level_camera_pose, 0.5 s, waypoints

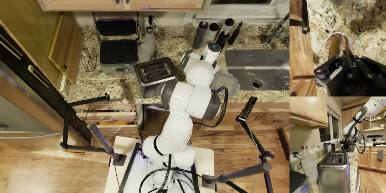R 359 1083 704, -1 100 10, -5 -10 99, 12. Camera 1970, 0 89 45, 100 0 0
R590771426499600510495490599012

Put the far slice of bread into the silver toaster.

R587733425499600509495491599012
